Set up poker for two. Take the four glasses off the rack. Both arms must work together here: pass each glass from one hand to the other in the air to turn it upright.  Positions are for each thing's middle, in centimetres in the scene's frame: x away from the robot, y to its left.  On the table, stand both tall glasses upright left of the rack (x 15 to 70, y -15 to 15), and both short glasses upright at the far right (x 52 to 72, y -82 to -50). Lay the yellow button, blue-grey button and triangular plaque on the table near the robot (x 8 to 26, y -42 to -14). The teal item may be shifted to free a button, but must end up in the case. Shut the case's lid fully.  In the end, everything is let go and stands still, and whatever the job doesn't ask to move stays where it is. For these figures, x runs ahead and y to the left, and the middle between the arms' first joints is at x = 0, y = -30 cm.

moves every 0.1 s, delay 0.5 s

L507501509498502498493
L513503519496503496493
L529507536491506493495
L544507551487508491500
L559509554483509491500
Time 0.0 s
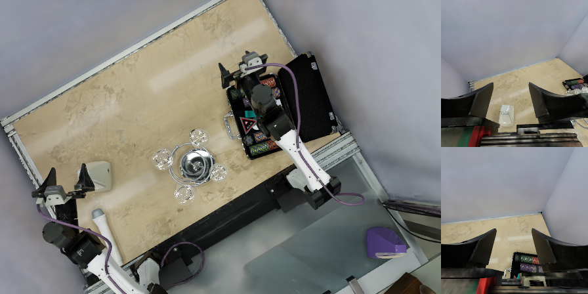C587 R509799334456515589590505543088 L386795251484507598599495516088

L565514551481508492500
L570521541478506493500
L572525534477505496500
L575528525476505499500
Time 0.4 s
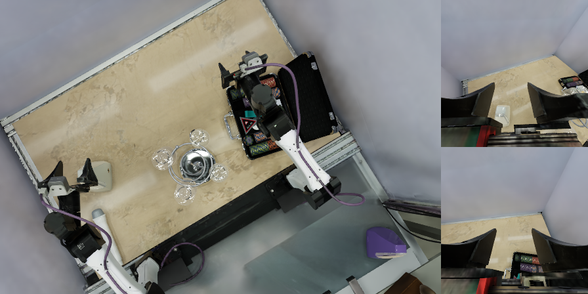C587 R509799334456515589590505543088 L394799260493516599599490509081

L576528518477505501500
L578529508477506504500
L578528501478506507500
L578528492479506510500
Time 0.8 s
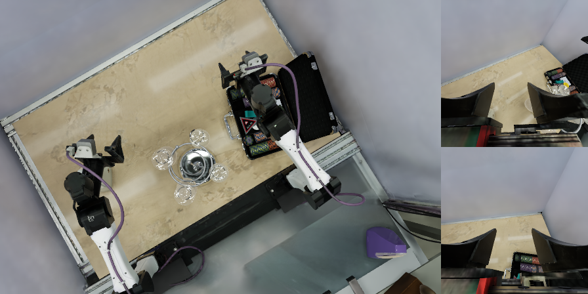C587 R509799334456515589590505543088 L418803278508534594599485497081

L577527485481507512500
L567526479483506512500
L556522477486505512500
L537516480489502511500
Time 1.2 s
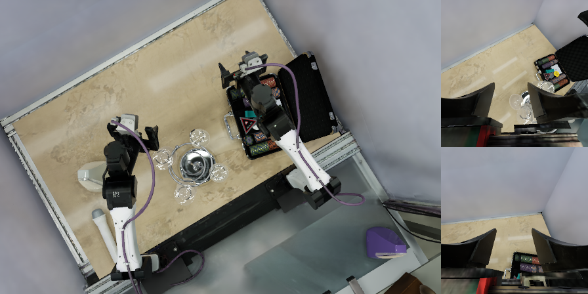C587 R509799334456515589590505543088 L446812284518555582598486488081

L525510484493500509500
L510503490496498506500
L501499494498497504500
L497495498500497502500
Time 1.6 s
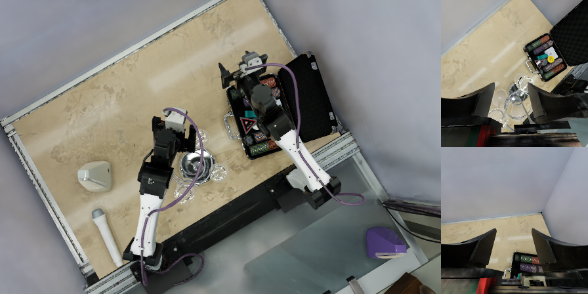C587 R509799334456515589590505543088 L473821281521570568597494477081

L498495500
L499496500
L500495501
L500495501
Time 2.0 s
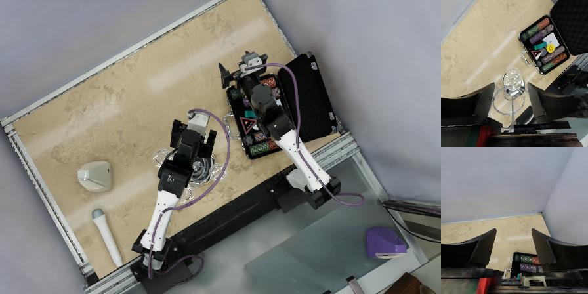C587 R509799334456515589590505543088 L479825277517576562597499475081

L501496501
hold
L502501499
L502500499
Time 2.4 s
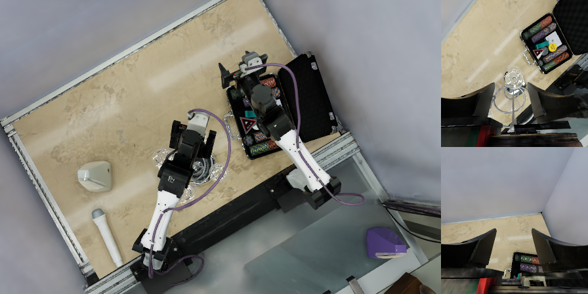C587 R509799334456515589590505543088 L479824276515577562597500476081

hold
hold
hold
hold
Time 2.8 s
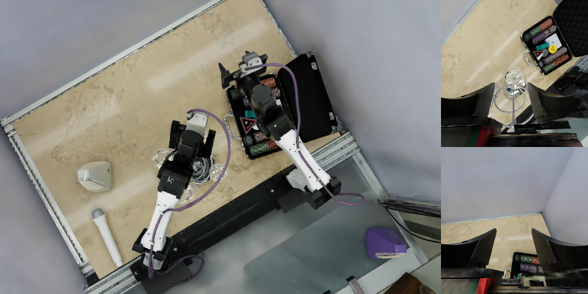C587 R509799334456515589590505543088 L478823277515576563597500477081

L500509502498501500500
L501518503496501500500
L501526503494501501500
L502532504492501501500
L502531505492501501500
L502528504493501500500
L500519502495500500500
L499512500497500499500
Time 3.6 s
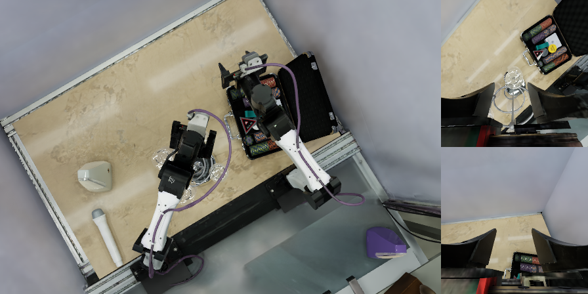C587 R509799334456515589590505543088 L479825276514577562597501477081

L499506501
L499506501
L499504502
L500504502
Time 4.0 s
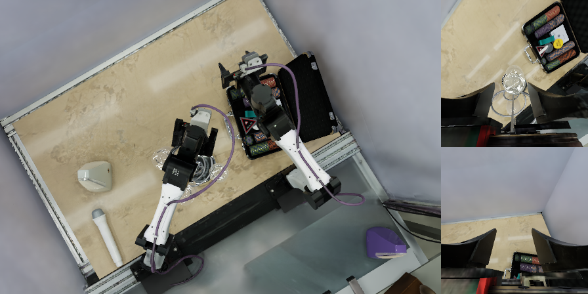C587 R509799334456515589590505543088 L479833277512582556597501477081

L500503501
L501501501
L500500502
L499498502
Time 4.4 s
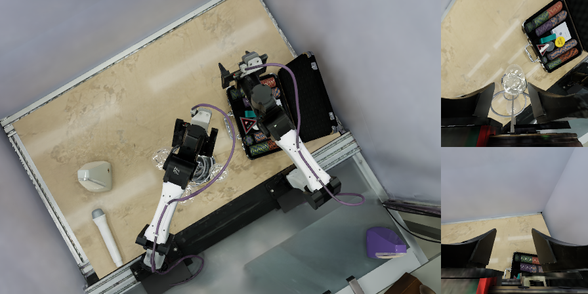C587 R509799334456515589590505543088 L479834277512582556597501477081

L498498501
L498498501
L498498500
L499498499
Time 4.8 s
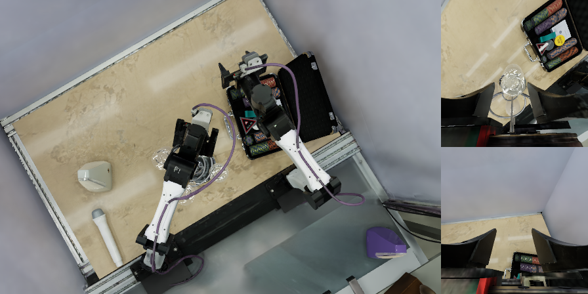C587 R509799334456515589590505543088 L480835277514583555597500476081

L499498499
L499498499
L499498499
L499498499
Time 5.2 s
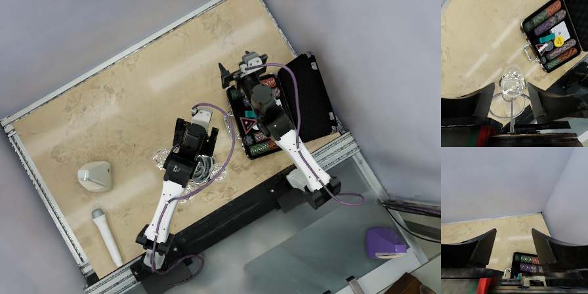C587 R509799334456515589590505543088 L480835277514582555597500476081

L499498499
L499498499
L499498499
L499498499
L500498499
L500498499
hold
L500498499500500500462
L500498499500501500462
L500497499500501500473
L499498499500500501489
L499498499500500501488
L500497500500500500488
L500497500
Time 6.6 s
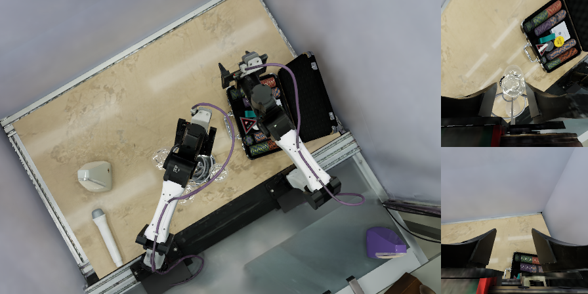C587 R509799334456515589590505543088 L480835277514582555597499476055

L500497502
L501499503
L501499503
L501499503
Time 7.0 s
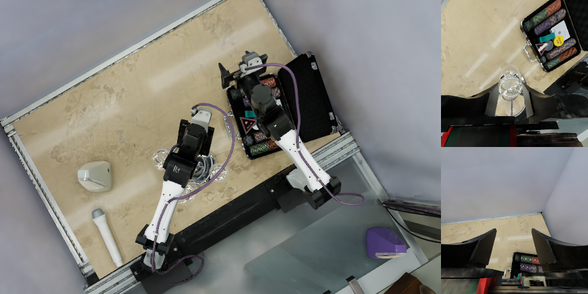C587 R509799334456515589590505543088 L480835276514583554597499476056

L501499503
L501499503
L501499503
L501499503
L501500503
L501500503
L501500503
L501501502
hold
L500502501
L500502500
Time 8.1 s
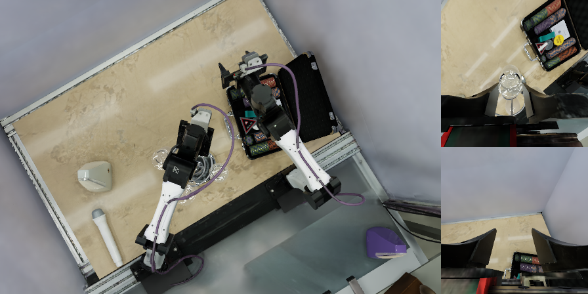C587 R509799334456515589590505543088 L480835276514583554597499476056

L500502500
L500502500
L500502500
L500502500
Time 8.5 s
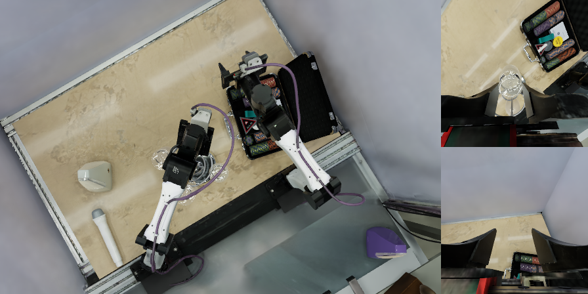C587 R509799334456515589590505543088 L480834277514582555597499476056

L500502500
hold
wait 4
L499496499501500500490
L499491499502500500490
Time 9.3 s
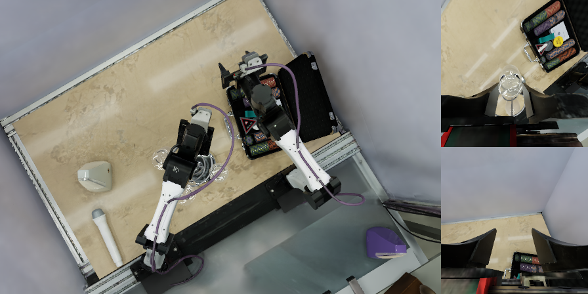C587 R509799334456515589590505543088 L480834277514582555597499476056

L499488501503500499490
L499485503504500499490
L499489506504500499490
L500495509504500499490
L502500512
L504502516503500499490
L505502518504500499490
L504501515504500499490
L505498519506500498490
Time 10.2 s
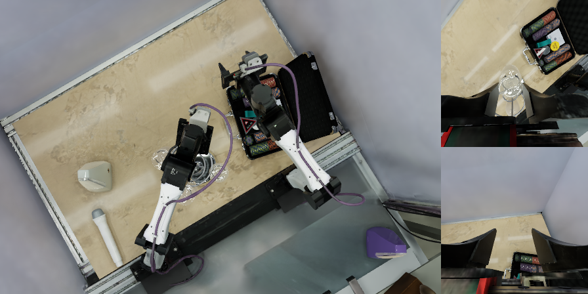C587 R509799334456515589590505543088 L480830279515579559597498477056

L507495525509500498490
L507495529510499497490
L508495530510499497490
L505494523508500498490
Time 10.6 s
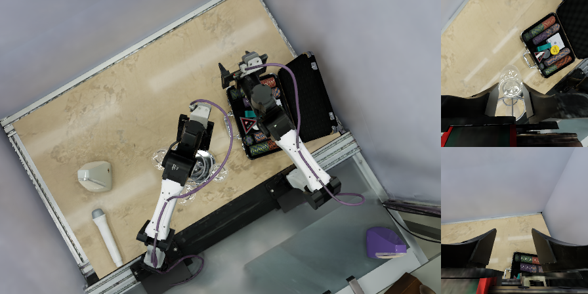C587 R509799334456515589590505543088 L480832283515578560597498477056

L503493515507500499490
L501493508505500499490
L501493504504500500490
L500494502503500500490
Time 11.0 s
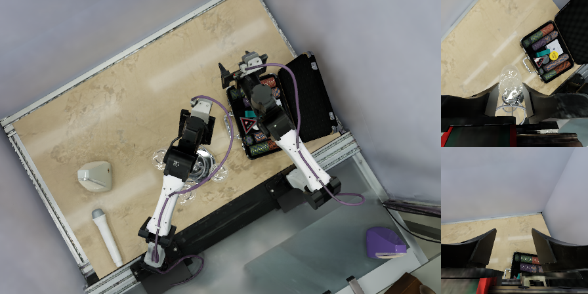C587 R509799334456515589590505543088 L482832289517575564597498477056

L500495501
L500495501
L499496500
L499496499
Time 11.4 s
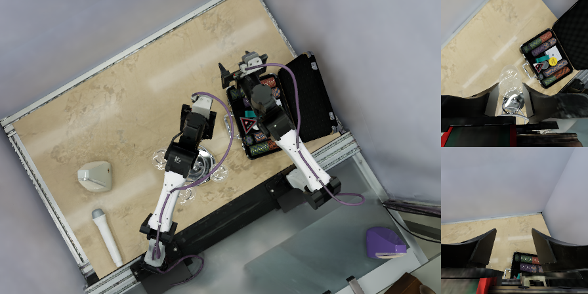C587 R509799334456515589590505543088 L483832293518572567597497478056

L499496498
L499495498
L499495498
L499494498
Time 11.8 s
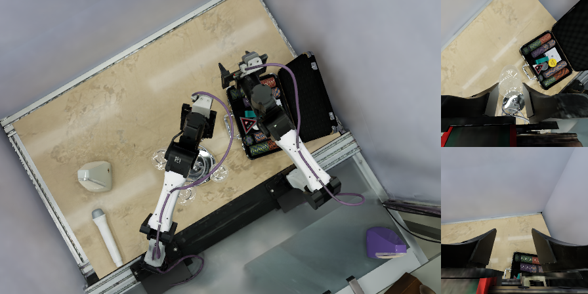C587 R509799334456515589590505543088 L483832293518571568597497478056

L500493498
L500492498
L500494498
L500496499
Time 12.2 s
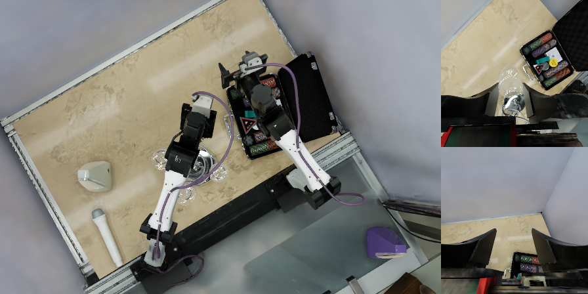C587 R509799334456515589590505543088 L483833293517572568597498478056

hold
hold
L501502500
L501502500
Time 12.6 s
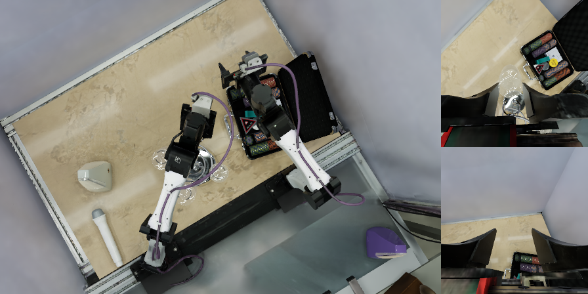C587 R509799334456515589590505543088 L483832293517571568597498478056

L501502501
L500502501
L500502501
L500502501
R501500497496499503500 L496493504502500497490
R501500494493497506500 L491484508505500494490
R503499486484494512500 L481462516511500488490
R505495479478493518500 L472441523518499482490
R506487469472492523500 L471426525525496476490
R504483460468491527500 L476415523531494473490
R501484453465491528500 L490425516532491470490
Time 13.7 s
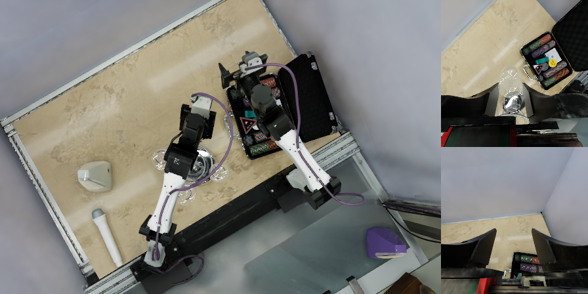C587 R509800334456517588590507544088 L482831293517570569598498478056

R498487450463491529500 L501439512531490468490
R493489450461492529500 L511459507529490466490
R490489451461492529500 L514470504528491465490
R487487455460493529500 L514469496530494465490
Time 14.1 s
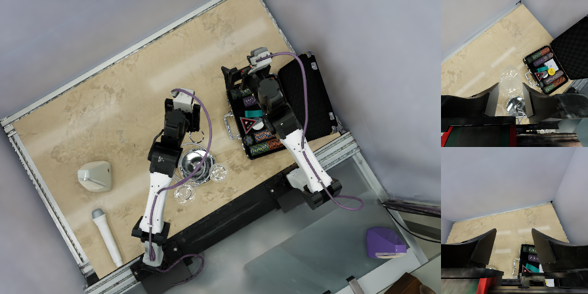C587 R511800330448529581585531543088 L470819300521557580598487484056

R485486459460493529500 L516461488534498465490
R482485464460493528500 L517449479537503468490
R480486469460493527500 L518441473538507471490
R477489475459493526500 L516440475534509477490
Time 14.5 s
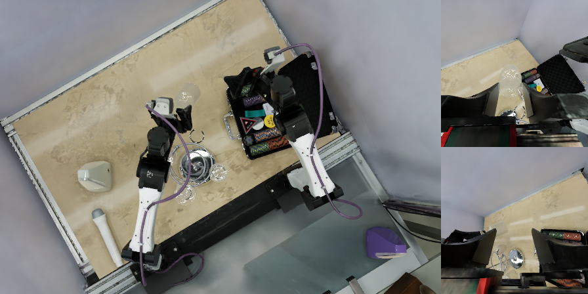C587 R511798319435539566570565531088 L468811300522532592593466490056

R477490479459493525500 L516446476530510482490
R479493484462493522500 L515458482522509487490
R480497488465493519500 L512471487515508491490
R483500492472493514500 L511481491509506494490
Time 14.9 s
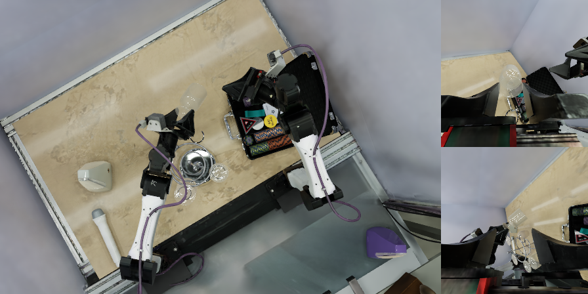C587 R507797309422541547549587505088 L470811295522506597583447484056

R485500494478494511500 L510488492506505496490
R491498496486496508500 L509493493504505497490
R494497496492497505500 L509495493503505497490
R496498496496497504500 L508496494502504497490
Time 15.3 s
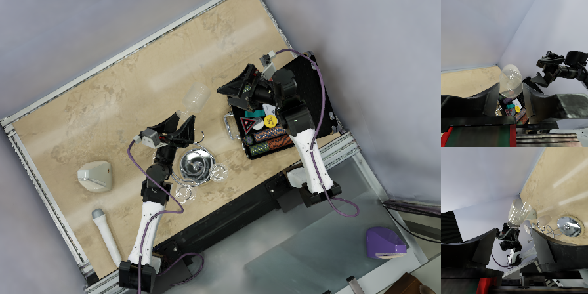C587 R501795305412538529531592475088 L472800292526483595576442469056

R497498496497497502500 L506496495502503498490
R497499497498497502500 L503496497
R497500497498497501500 L500497499
R498500497
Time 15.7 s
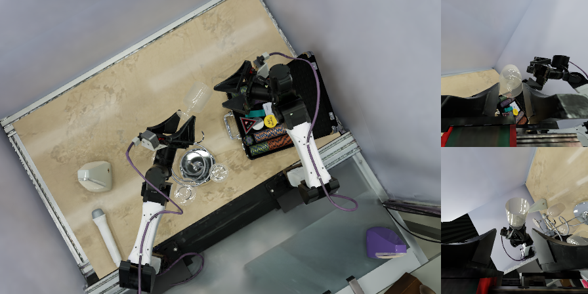C587 R499796305409535522524589460088 L473798291527479594574442466056

R498500498 L499502501
R499500498 L499503501
R499499498 L498503501
L498503501
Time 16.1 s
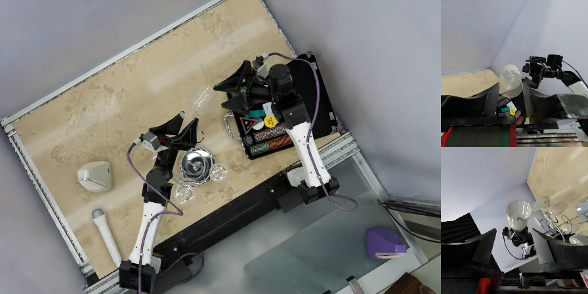C587 R498795304408534520523588460088 L475797289530476592571441462056

L499503501
L499502501
L499502501
L499502501
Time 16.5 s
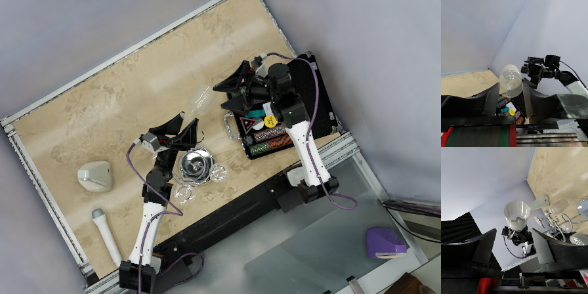C587 R498796304408533518524588459088 L475797289530476592571441462056

L499502501
L499502501
hold
L500502501
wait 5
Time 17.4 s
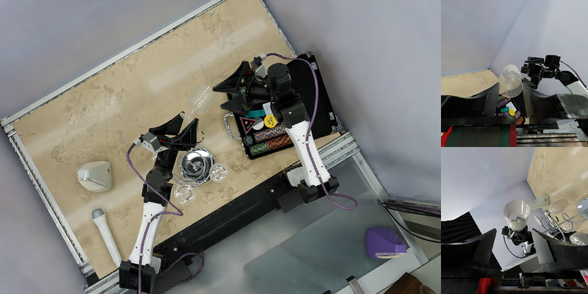C587 R498796303408534518524588459088 L475797289530476592571441462056

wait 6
R492504500501498502500
R484507500501495504500
R475513498501492506500
R469520498499490507500
R467522499497489506500
R467517499498489505500
R471511499498491503500
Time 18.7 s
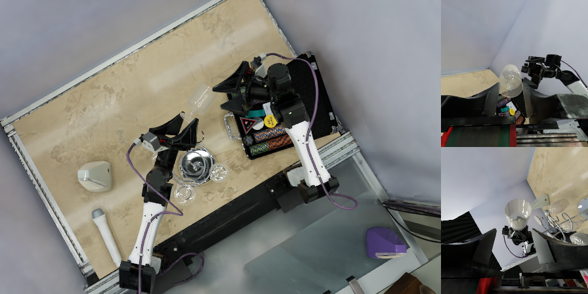C587 R496795303407532517523589461088 L475797289530477593571441462056

R475508498498492502500
R485503498499494502500
R492496499501496503500
R498492498502498503500
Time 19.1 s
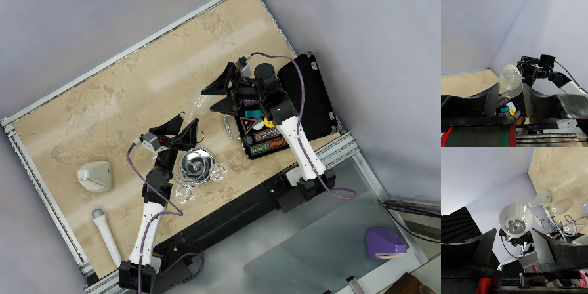C587 R486800302404529507524589461088 L475797289530477593571441462056

R500492498502499503500
R500493498502499503466
R500493498502499503466
R500494498501499502476
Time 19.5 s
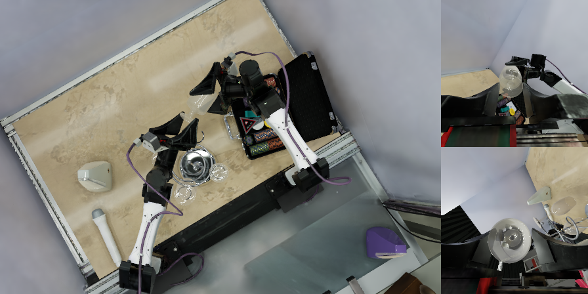C587 R480805302404530501527587460088 L475797289530477593571441462056

R500496497501498502489
R500496497501498502489
R500496497501498502489
R501497497
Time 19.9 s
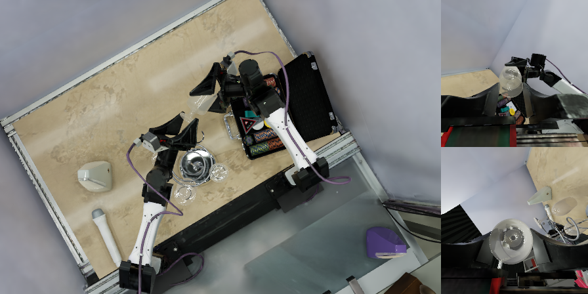C587 R480804303404528501526588461066 L475797289530477593571441462056

R501497497
R501498497
R501498497
R501498497
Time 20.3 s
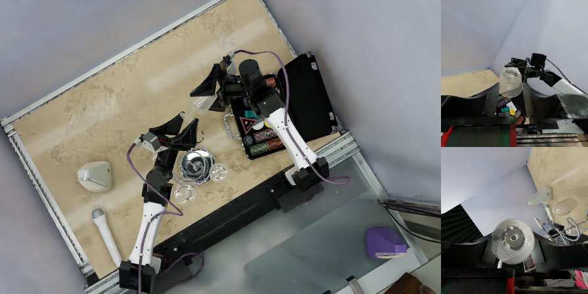C587 R480804303404528501525589461066 L475797289530476592572442462056

R501498497
R501498497
R501499497
R501499497
R501499497
R501499497
R501499498
R501499498
R500499498
R500499498
hold
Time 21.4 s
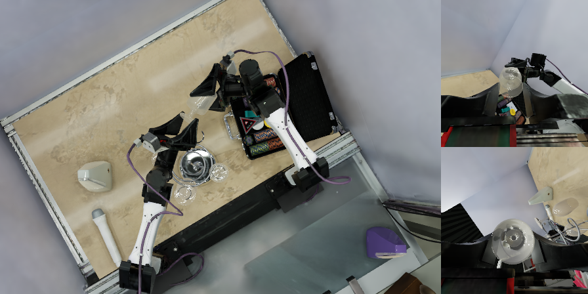C587 R480803303404527501525589462066 L475797289530476592572442461056

hold
hold
hold
hold
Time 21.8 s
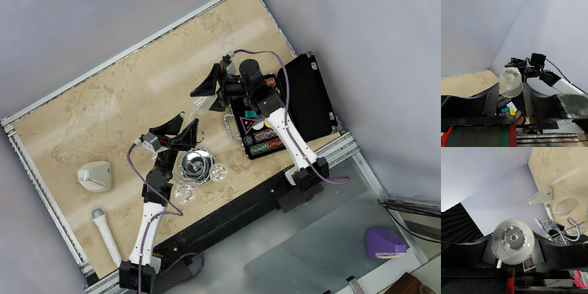C587 R480803302404527500525589462066 L475797289530476592572442461056

hold
L499501500499500500526
L499502500499500500526
L499502501499499501522
R499504507501505497490
R499506509500506497490 L499502500500499503500
R499506509500506497490 L499502500500499503500
R499506509500505497490 L500502500501500503500
R499506508500505497490 L500501500501500503500
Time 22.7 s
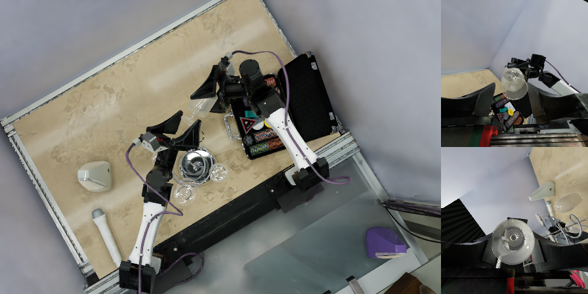C587 R480801300403524495524589462066 L475796289530476592569439462080

R500505506500504498490
R500504504500503498490 L497502490
R500503502 L494504480500500501500
R498507509503502498490 L494506465499504505500
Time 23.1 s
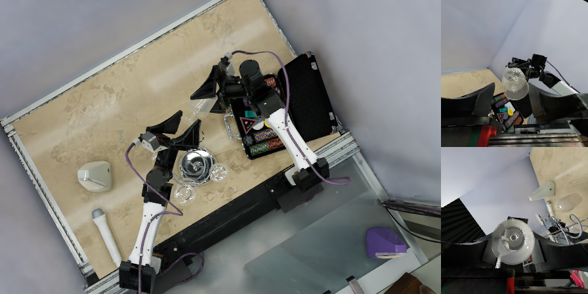C587 R480801300403525497524590463066 L475797290529477593570439463080

R496511516508502497490 L495505453499508510500
R493522536518505495490 L498502442500516518500
R489533555526507492490 L502505435500524525500
R488543574534509488490 L511516436498529531500
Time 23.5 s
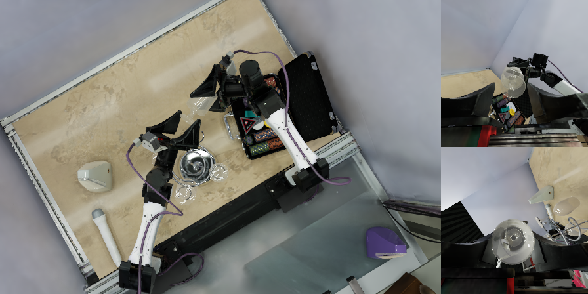C587 R480802302404527501524589462066 L474798289529477593572441463080

R489545584541510486490 L519528438496533535500
R496543589545510484490 L529541451494534537500
R501540592547509483490 L532544462494534538500
R506539593547508481490 L535541476497534538500
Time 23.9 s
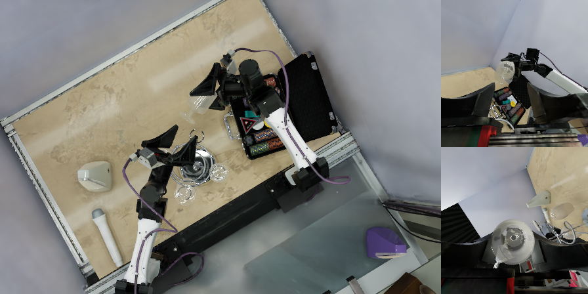C587 R479808307405531506528591469066 L471793273539478589575451455080

R509540593546508479490 L537543486498534538500
R514542592545507476490 L542551493497535537500
R518542592544507474490 L543558493496535536500
R523540591543506471490 L539559488496535536500
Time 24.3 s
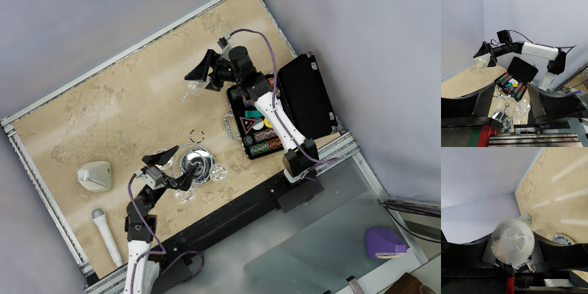C587 R476825328413542524542591495066 L476796257566496575572476435080

R528539590542506469490 L535557484496535535500
R533538588540505467490 L528556477495535534500
R537537586538505466490 L522557472493535534500
R540533580534504466490 L512556468491531532500
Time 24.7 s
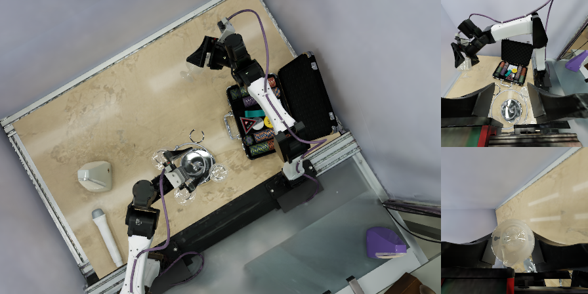C587 R478842350425549544562575522066 L487802257582521553554502416080

R541530574532505466490 L505553466490528530500
R535525560526504472490 L498545467489522524500
R528522549522503479490 L495536470490517519500
R518516536517502487490 L495526477491511513500
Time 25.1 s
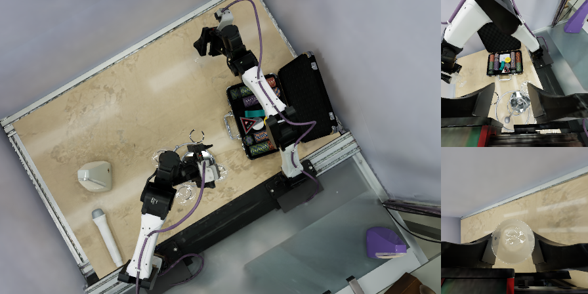C587 R485859370442554561581543539066 L498812257584548527521517404080

R511511529514502494490 L497519482492506508500
R509511522510502497490 L500514487492503504500
R508515517508502498490 L501512490492502503500
R509515514505502498490 L502511491493502502500
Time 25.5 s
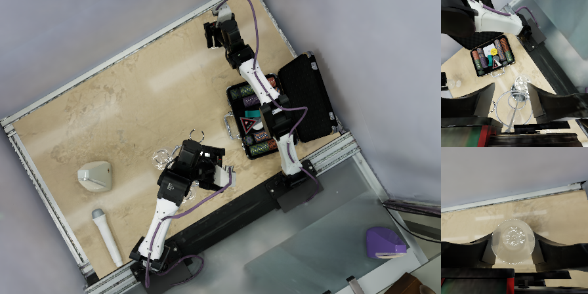C587 R494874383459556572590510543066 L501823252573568507494517402080

R509515512504502498490 L503511492493501501500
R509515510503502498522 L503511493494501501500
R510515510502502498522 L503508495495501500500
R510515509502502498519 L502507496495500500500
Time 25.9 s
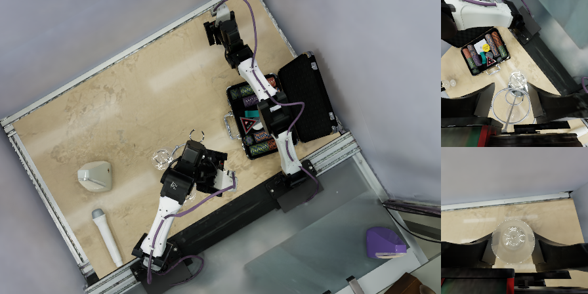C587 R495875388460551576590503544066 L499824249569572503489515402080

R511518507500502497500 L502505498496500500500
R510518506500502497500 L502502498
R508516503499501497500 L502500498
R504509500 L502497498
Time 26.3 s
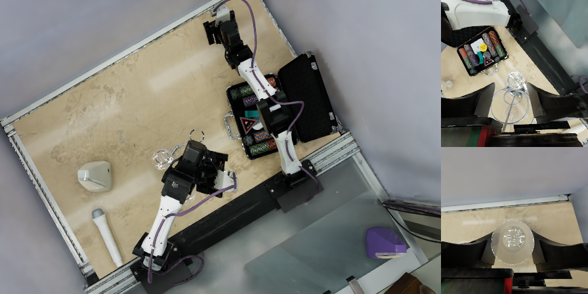C587 R494875389460548578590503544086 L499826248568573500488512401080

R505497491 L502497499
R507487483499500500500 L501497499
R512476472498500500500 L501497500
R515460466 L500498500
